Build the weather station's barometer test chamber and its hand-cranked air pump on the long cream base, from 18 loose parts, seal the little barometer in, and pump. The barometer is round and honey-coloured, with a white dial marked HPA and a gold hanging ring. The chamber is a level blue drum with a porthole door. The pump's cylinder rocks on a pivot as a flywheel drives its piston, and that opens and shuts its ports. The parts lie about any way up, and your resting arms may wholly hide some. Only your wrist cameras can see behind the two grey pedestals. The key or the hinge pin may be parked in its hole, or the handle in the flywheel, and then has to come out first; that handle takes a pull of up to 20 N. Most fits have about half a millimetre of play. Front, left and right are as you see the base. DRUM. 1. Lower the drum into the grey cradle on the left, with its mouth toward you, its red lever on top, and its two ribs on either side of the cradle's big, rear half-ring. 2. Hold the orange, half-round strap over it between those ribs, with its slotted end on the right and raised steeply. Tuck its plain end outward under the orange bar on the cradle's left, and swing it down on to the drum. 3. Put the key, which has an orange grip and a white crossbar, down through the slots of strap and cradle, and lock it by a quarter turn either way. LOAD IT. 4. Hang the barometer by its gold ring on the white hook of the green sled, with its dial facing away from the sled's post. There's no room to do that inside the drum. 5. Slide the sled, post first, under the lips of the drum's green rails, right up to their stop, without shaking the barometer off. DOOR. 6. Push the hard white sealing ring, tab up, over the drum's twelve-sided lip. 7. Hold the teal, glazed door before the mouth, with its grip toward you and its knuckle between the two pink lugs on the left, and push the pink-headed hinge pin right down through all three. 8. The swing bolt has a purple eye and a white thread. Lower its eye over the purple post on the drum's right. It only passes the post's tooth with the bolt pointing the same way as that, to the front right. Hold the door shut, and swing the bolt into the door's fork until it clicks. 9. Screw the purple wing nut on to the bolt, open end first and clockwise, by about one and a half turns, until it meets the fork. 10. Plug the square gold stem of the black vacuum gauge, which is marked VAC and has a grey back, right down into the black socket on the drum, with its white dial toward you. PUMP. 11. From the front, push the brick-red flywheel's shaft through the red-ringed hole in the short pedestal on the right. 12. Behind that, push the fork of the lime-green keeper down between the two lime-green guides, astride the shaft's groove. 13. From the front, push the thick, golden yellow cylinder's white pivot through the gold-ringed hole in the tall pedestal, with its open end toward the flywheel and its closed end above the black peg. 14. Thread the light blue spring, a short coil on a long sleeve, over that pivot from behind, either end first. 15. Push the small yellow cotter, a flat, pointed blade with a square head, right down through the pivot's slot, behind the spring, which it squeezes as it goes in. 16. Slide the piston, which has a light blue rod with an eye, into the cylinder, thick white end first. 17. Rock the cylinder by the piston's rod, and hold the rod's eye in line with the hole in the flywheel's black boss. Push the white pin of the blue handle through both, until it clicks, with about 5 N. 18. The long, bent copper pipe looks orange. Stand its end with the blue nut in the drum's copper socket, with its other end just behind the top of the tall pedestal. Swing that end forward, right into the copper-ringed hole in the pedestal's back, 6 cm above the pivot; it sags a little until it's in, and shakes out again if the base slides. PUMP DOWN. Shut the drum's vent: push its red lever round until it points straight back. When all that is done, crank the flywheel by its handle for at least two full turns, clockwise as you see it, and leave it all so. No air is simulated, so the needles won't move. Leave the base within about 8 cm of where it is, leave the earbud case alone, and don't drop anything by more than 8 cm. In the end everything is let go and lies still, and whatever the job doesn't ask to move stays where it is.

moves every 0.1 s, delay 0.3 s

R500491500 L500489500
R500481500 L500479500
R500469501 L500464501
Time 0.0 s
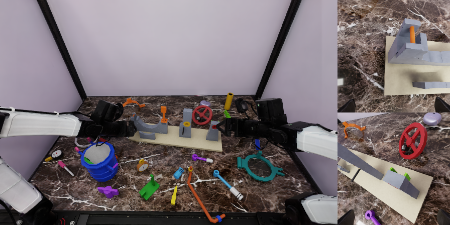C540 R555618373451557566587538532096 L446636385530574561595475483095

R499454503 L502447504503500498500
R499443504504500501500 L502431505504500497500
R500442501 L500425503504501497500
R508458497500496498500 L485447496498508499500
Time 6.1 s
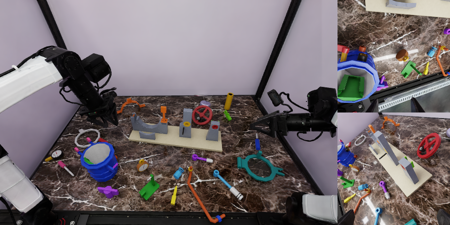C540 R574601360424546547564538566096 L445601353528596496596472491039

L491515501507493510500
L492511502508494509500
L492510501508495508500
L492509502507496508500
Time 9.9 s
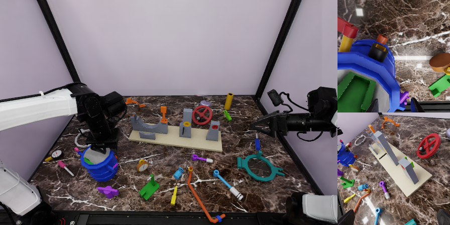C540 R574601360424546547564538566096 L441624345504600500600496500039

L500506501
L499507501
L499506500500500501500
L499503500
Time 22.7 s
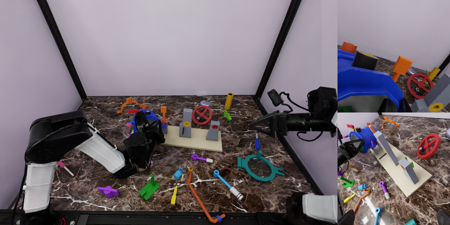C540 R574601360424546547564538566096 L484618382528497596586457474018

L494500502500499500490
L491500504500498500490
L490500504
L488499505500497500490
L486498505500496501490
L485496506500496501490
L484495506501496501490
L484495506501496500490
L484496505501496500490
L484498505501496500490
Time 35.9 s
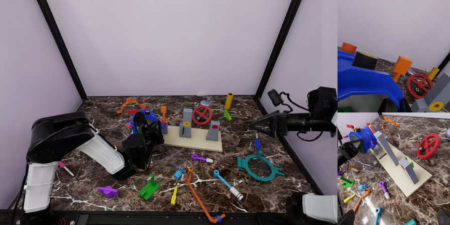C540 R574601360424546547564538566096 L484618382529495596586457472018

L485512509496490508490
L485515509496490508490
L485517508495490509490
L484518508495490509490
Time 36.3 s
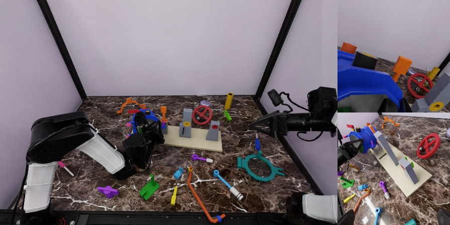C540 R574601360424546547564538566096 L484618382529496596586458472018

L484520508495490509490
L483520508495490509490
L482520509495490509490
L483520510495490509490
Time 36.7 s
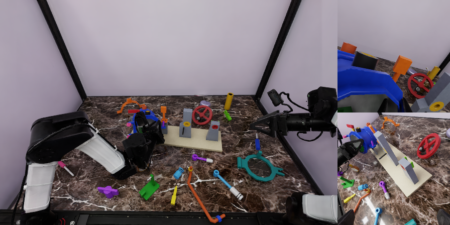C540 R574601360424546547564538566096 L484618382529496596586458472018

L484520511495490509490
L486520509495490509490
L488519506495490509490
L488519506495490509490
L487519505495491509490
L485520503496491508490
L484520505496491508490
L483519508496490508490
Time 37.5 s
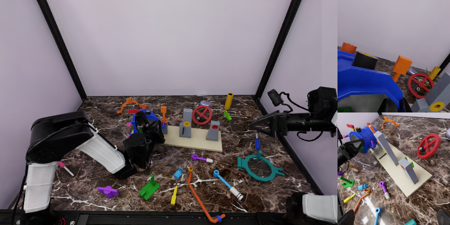C540 R574601360425546547564538566096 L484618382528497596587458473018

L483519508496490508490
L483519507496490508490
L483519507496490508490
L483519507496490508490
L483519507496490508490
L483519507496490508490
L483520507496490508490
L483519507496490508490
L483519507496490508490
L483519507496490508490
L483520507496490508490
L483519507496490508490
L483519507496490508490
L500500500500500500490
hold
hold
hold
L495502503499498501490
L492503505499496501490
L490504505499495502490
L488505506499494502490
L487505506499493503490
L485506506498492503490
L484506507498492503490
L483507507498492504490
L483510507497492505490
L483512507497492506490
L483515507496492506490
L483517507496492507490
L483519507496492507490
L483520507495492507490
L482520507495492507490
L480520507496492507490
L481520508495492508490
L482521510495492508490
L485520508495492508490
L487520505495492507490
L487520505495492507490
L486520504496492507490
L485520502496492507490
L484520504495492507490
L482520507495491507490
L483520507496491507490
L483520507496492507490
L483520507495492507490
L483520507495492507490
L483520507495492507490
L483520507496492507490
L483520507495492507490
L483520507495492507490
L483520507495492507490
L483520507495492507490
L483520507495492507490
L483520507495492507490
L483520507495492507490
L500500500500500500490
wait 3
L496502502499498501490
L493502504499497502490
L492502504499496502490
L491502505498495503490
L489502505498494503490
L488500505498494503490
L487499506498494503490
L486498506499493503490
L485497506499493503490
L485496506499493503490
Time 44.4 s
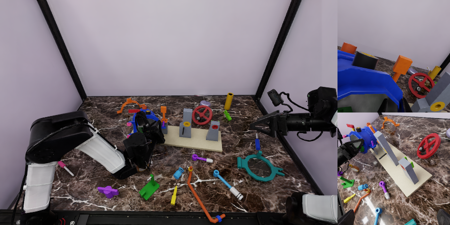C540 R574601360425546547564538566096 L484618382528498596587459473018

L485496506499493503490
L485496506499493502490
L485496506500492502490
L485496506500492501490
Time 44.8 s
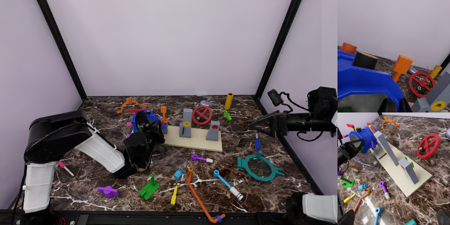C540 R574601360425546547564538566096 L484618382529498596588460473018

L485496506500492501490
L485496506500492501490
L485496506500492501490
L485496506500492501490
L485496506500492501490
L485496506500492501490
L485496506500492501490
L485496506500492501490
L481495508500490502490
L477495510499488503490
L476495510499488503490
L475493510499487503490
L472492510500486502490
L472489511500485501490
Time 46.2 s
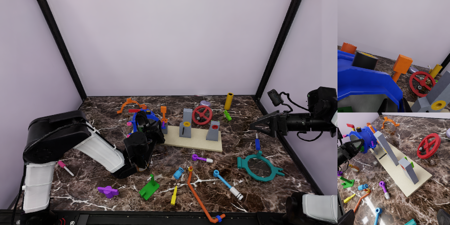C540 R574601360425546547564538566096 L484618382529499596588461473018

L471486511501485501490
L471487511501485500490
L472489511502485500490
L473491510502486500490
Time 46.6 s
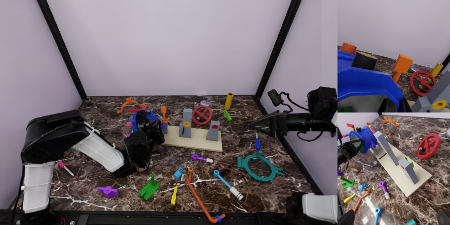C540 R574601360425546547564538566096 L484618382528500596589462474018

L473493510502486500490
L473492510502486500490
L473492510502486500490
L473492510502486500490
L473492510502486500490
L473492510502486500490
L473492510502486500490
L473492510502486500490
L473492510502486500490
L473492510502486500490
L473492510502486500490
L473492510502486500490
L473492510502486500490
L473492510502486500490
L500500500500500500490
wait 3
L495498503501497499490
L491496504501495499490
L491496504501495499490
L489495505501494499490
L488493505501493498490
L487492505502493498490
L486491505502493498490
L487492505502493498490
L487493505502493498490
L487495505502493498490
L487497505502493498490
L487497505502493498490
L487497505502493498490
L487497505502493498490
L487496505502493498490
L487496505502493499490
L487497505502493499490
L487497505502493499490
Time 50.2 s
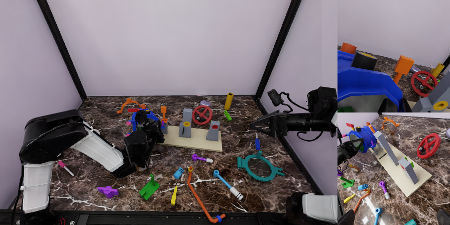C540 R574601360425546547564538566096 L484618382528500596589462474018

L487497505502493499490
L487496505502493499490
L487497505501493499490
L487497505501493499490
L487496505502493499490
L487497505501493499490
L486497506502493498490
L485497507502492497490
L487499506502493497490
L488500504502493498490
L488502504502493498490
L488503504501493498490
L488504504501493499490
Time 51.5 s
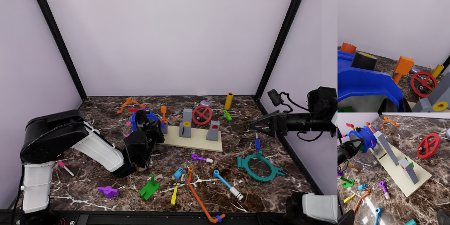C540 R574601360425546547564538566096 L484618382528499596588461474018

L489506504501494499490
L489507504500494500490
L490509504500494500490
L490511504500495501490
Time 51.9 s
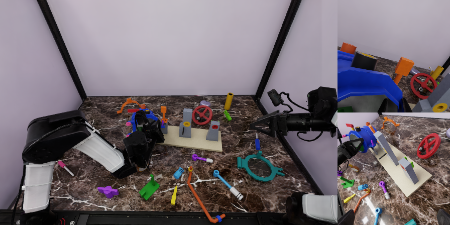C540 R574601360425546547564538566096 L483617382527498596588460474018

L490512504500495501490
L491514504499495502490
L491516504499495502490
L491519504498495503490
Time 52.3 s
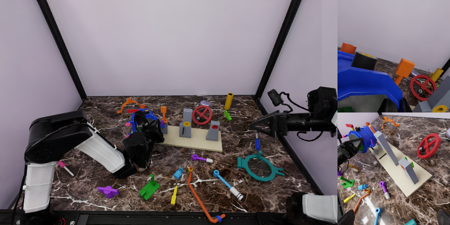C540 R574601360425546547564538566096 L483617382526496596587458475018

L492522504497496504490
L492525504496496506490
L492527504495496507490
L492527504495496507490
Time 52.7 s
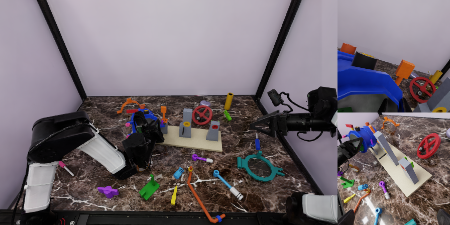C540 R574601360425546547564538566096 L483617382525494597587457475018

L492527504495496507490
L492527504495496507490
L492527504495496507490
L492527504495496507490
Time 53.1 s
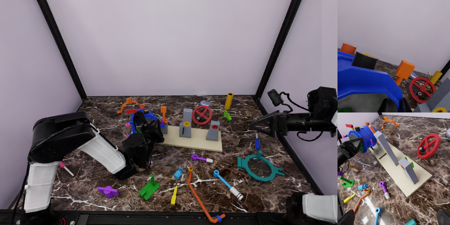C540 R574601360425546547564538566096 L483617382525493597587457474018

L492527504495496507490
L492527504495496507490
L492527504495496507490
L492527504495496507490
L492527504495496507490
L492527504495496507490
L492527504495496507490
L492527504495496507490
L500500500500500500490
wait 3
L497503502499499502490
L495505503498498504490
L494506504498498505490
L494507504497497505490
L493507504497497506490
L491508504497497507490
L491508504496496508490
L490508504496496509490
L490511504496496509490
L490513504496496509490
L489515504495496509490
L489517504495496510490
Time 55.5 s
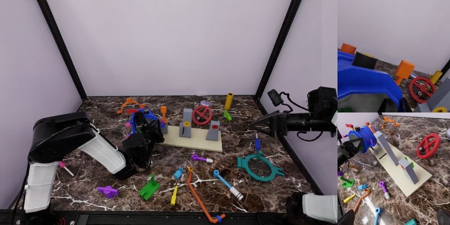C540 R574601360425546547564538566096 L483617382526494596587458474018

L489519504495496510490
L489520504495496510490
L488520504495496510490
L487520504495496510490
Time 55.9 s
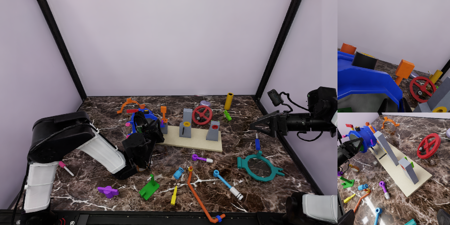C540 R574601360425546547564538566096 L483617382526494596587458474018

L488520505495496510490
L488521506495496511490
L490520504495496510490
L492520502495496510490
L492520501495496510490
L491520500495497510490
L490520502495496510490
L488520504495496510490
L488520504495496510490
L489520504495496510490
L489520504495496510490
L489520504495496510490
L489520504495496510490
L489520504495496510490
L489520504495496510490
L489520504495496510490
L489520504495496510490
L489520504495496510490
L489520504495496510490
L489520504495496510490
L489520504495496510490
L500500500500500500490
hold
hold
hold
L496503502499498502490
L493504504499497504490
L492506504499496505490
L490507504499495506490
L490508504499495507490
L489509505498495509490
L489512505498495510490
L489514504497495510490
L489517505497495511490
L489519504496495512490
L489520504496495512490
L488522504496495512490
L488522504496495512490
L487522504496495512490
L487522506496495512490
L488522507496495512490
L490522505496495512490
L492522503496495512490
L492522501496495512490
L491522500496496512490
L489522502496495512490
L488522505496495512490
L488522505496495512490
L488522504496495512490
L488522504496495512490
L488522504496495512490
L488522504496495512490
L488522504496495512490
L488522504496495512490
L488522504496495512490
L488522504496495512490
L488522504496495512490
L488522504496495512490
L488522504496495512490
L488522504496495512490
L500500500500500500490
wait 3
L496502502500498502490
L493504503500496504490
L492505504499495505490
L490506504499494506490
L490508504499494508490
L489509505500494509490
L489512505499494510490
L489515505498494511490
L489517504497494511490
L489519504497494512490
L489521504497494512490
L489522504496494512490
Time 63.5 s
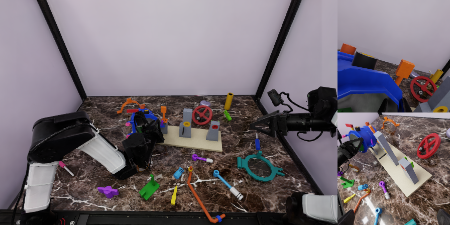C540 R574601360425546547564538566096 L483617382526494596588460474018

L487522504496494512490
L486522505496495512490
L487522506496494512490
L488523507496494512490
L490522505496494512490
L493522503496494511490
L493522503496494511490
L492522501496494511490
L491522500496495511490
L490522502496494511490
L488522505496494511490
L488522505496494511490
L489522504496494511490
L489522504496494511490
L489522504496494511490
L489522504496494511490
L488522504496494511490
L488522504496494511490
L489522504496494511490
L488522504496494511490
L489522504496494511490
L489522504496494511490
L488522504496494511490
L488522504496494511490
L500500500500500500490
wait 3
L497501501500498502490
L495501502501497504490
L493501502502496507490
L492502503502496509490
L492502503502496509490
L493502502502496507490
L494502502501496506490
L494502502501497505490
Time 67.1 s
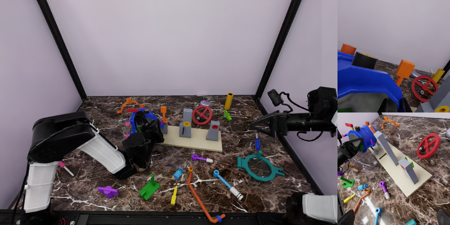C540 R574601360425546547564538566096 L482617383525494597589463474018

L494502502501497504490
L495502501501497503490
L495502501501497503490
L495502501500497502490
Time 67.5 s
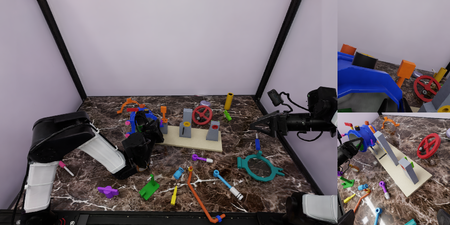C540 R574601360425546547564538566096 L482617383525494597590466475018

L495502501500497502490
L495502501500498502490
L495502501500498502490
L495502501
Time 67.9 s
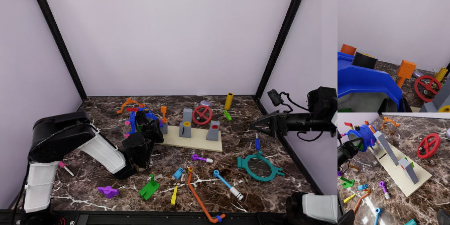C540 R574601360425546547564538566096 L482617383525494597591466475018

L495502501
L495502501
L495502501
L492502501500497502490
L489503502501497502490
L489503502501497502490
L490503502500497502490
L491502503500497501490
L492502503500497501490
L492502503500497501490
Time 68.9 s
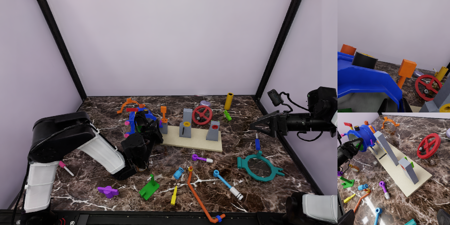C540 R574601360425546547564538566096 L482617382525494597591467474018

L492502503500497501490
L492502503500497501490
L492502503500497501490
L492502503500497501490
L492502503500497501490
L492502503500497501490
L492502503500497501490
L492502503500497501490
L492502503500497501490
L491502504500497501490
L489502505500497501490
L489502505500497501490
L489502505500497500490
L490501505500497500490
L490501505500496500490
L490501505500496500490
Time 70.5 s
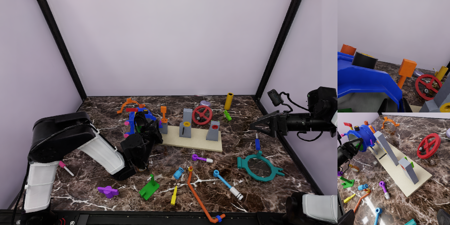C540 R574601360425546547564538566096 L481617382526494596591468474018

L490501505500496500490
L490501505500496500490
L490501505500496500490
L490501505500496500490
L490501505500496500490
L490501505500496500490
L490501505500496500490
L490501505500496500490
L490502505500496500490
L491503505500496499490
L492504504500496499490
L493506504500497499490
L494508504500497500490
L495509504500497500490
L496511504499497500490
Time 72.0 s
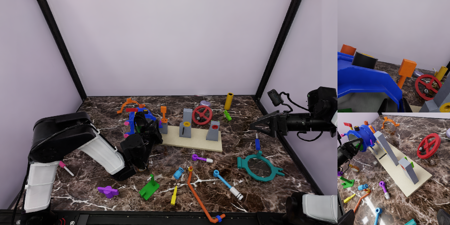C540 R574601360425546547564538566096 L481617382526493596591468473018

L497512504499497501490
L497514504498497501490
L497516504498497502490
L497518504497497503490
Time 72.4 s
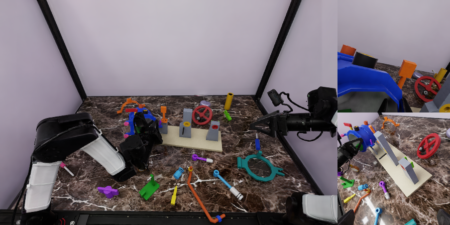C540 R574601360425546547564538566096 L481617382525491596590466473018

L498519504497497503490
L499522504496498504490
L499525505495498505490
L499527505494498506490
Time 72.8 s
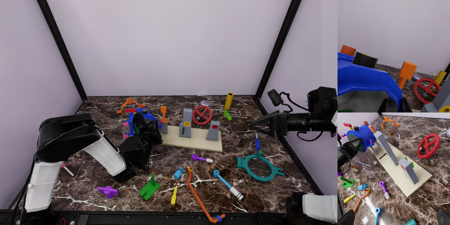C540 R574601360425546547564538566096 L481617382524489596590465473018

L499530505493498507490
L499530505493498507490
L499530505493498507490
L499530505493498507490
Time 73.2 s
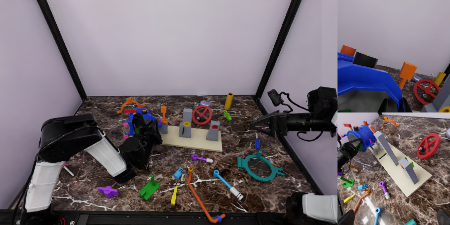C540 R574601360425546547564538566096 L480617382524488596589464473018

L499530505493498508490
L500530505493498508490
L500530505493498508490
L499530505493498508490
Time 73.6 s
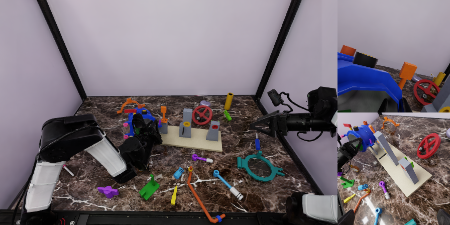C540 R574601360425546547564538566096 L480617382524487596589464473018

L500530505493498508490
L499530505493498508490
L500530505493498508490
L499530505493498508490
L500530505493498508490
L499530505493498508490
L500500500500500500490
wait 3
L500502502498500501490
L500502504497499502490
L500503504496499504490
L500504505496499505490
L500505506495499506490
L500507507494498507490
L500509507494498507490
L499511507494498507490
L498513506494498506490
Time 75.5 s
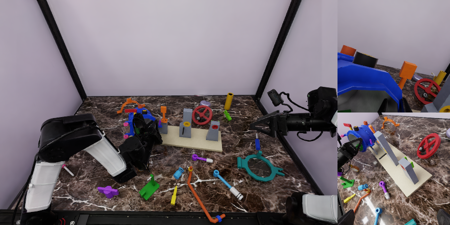C540 R574601360425546547564538566096 L481617382525489596590466473018

L498515506494498506490
L498516506494498506490
L497518506493498506490
L497518507493498506490
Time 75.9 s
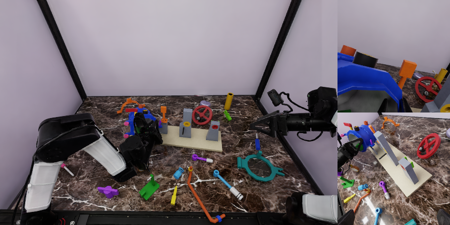C540 R574601360425546547564538566096 L481617382525490596591468473018

L497518508493498506490
L498517507494498506490
L499517506494498506490
L499517505494498506490
L499516503494498505490
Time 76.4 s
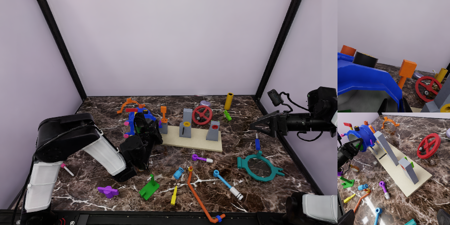C540 R574601360425546547564538566096 L481617382525491596591468473018

L497517504494498506490
L496517505494498506490
L496517505494498506490
L497517506494498506490
L497517506494498506490
L497517506494498506490
L497517506494498506490
L497517506494498506490
L497517506494498506490
L497517506494498506490
L497517506494498506490
L497517506494498506490
L497517506494498506490
L497517506494498506490
L497517506494498506490
L497517506494498506490
L497517506494498506490
L497515506495498505490
L497512506495498503490
L497510505496498503490
L497509505496498503490
L497508505497498502490
L497506504497498502490
L498506504497498502490
L498506504498498502490
L498509504497498503490
L497513504496498504490
L497515504495498505490
L497517504495497506490
L497519504495497506490
L497520504494498506490
L495520505495497506490
L494520506495497506490
L496520506495497506490
L498520507494497506490
L499520505494498506490
L500520503495498506490
L498520503495497506490
L496520502494497506490
L496520504495497506490
L496520505494497506490
L496520505494497506490
L496520505494497506490
L496520505495497506490
L496520505494497506490
L496520505495497506490
L496520505494497506490
L496520505494497506490
L496520505495497506490
L496520505495497506490
L496520505494497506490
L496520505494497506490
L496520505494497506490
L496520505495497506490
L500500500500500500490
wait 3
L498503502499498501490
L497506504498497502490
L497507505498497503490
L498508505498497503490
L498510505498497504490
L497512505497497505490
L497514505497496505490
L497517505496496506490
L497518505496496506490
L497520505495496506490
L496520506495496506490
L494520507495496506490
L496520507495496506490
L499519507495497506490
L500519505495497506490
L501519503496497506490
L499519502495497506490
L496520501495497506490
L496519504495496506490
L496519506495496506490
L496519505495496506490
L496519505495496506490
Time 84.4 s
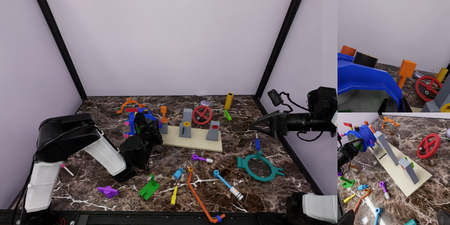C540 R574601360425546547564538566096 L481618382525491596591469473018

L496519505495496506490
L496519505495496506490
L496519505495496506490
L496519505495496506490
L496519505495496506490
L496519505495496506490
L496519505495496506490
L496519505495496506490
L496519505495496506490
L496519505495496506490
L496519505495496506490
L498514504496497505490
L500509503497498503490
L502505502498499503490
L503500501498499502490
L504496500499500501490
L506492499500500500490
L509492496500505501490
L511491494500510502490
L512491491500513503490
L513491488501515503490
L514489486501516502490
L515487485501517500490
L517485484501519499490
L518483483501520497490
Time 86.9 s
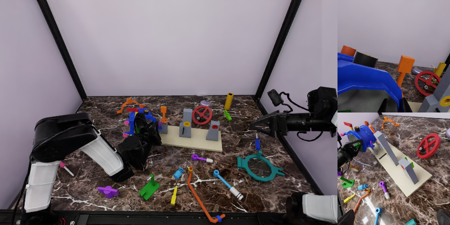C540 R574601360425546547564538566096 L481619381531493595591474468018

L520483486502522497490
L522482489503525498490
L523482492503527499490
L523483495503528500490
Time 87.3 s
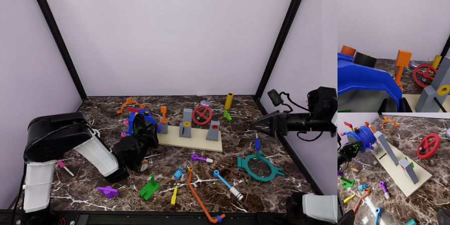C540 R574601360425546547564538566096 L480620379538496592590478462018

L520480497504526499490
L517479499505523499490
L512481498505519499488
L510480500506518498488
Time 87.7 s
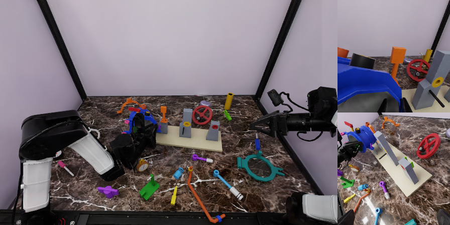C540 R574601360425546547564538566096 L482620380552497585583481448013

L509480502506517498488
L508481504506516497490
L500500500500500500490
L500500500500500500490
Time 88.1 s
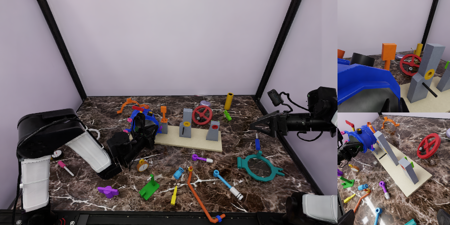C540 R574601360425546547564538566096 L483622379561499580579487440012

hold
hold
R487494495498498499500
R474488490497495498500
